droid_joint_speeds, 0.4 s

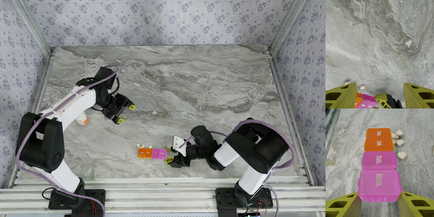R joints 41 98 14 46 -38 -22, 162 -29 22, 7 87 -49, 99 -11 -6, 38. L joints -20 96 68 -47 23 -64, 308 132 104, 9 -44 -89, 66 -65 39, 47. Camera -164 -15 963, 50 0 -87, -1 -100 -1

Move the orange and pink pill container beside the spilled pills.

[-0.02, 0.47, 0.38, 0.24, 0.76, 0.40, 1.00, -0.32, 0.09, -0.39, 0.81, -0.14, -0.65, 0.50]
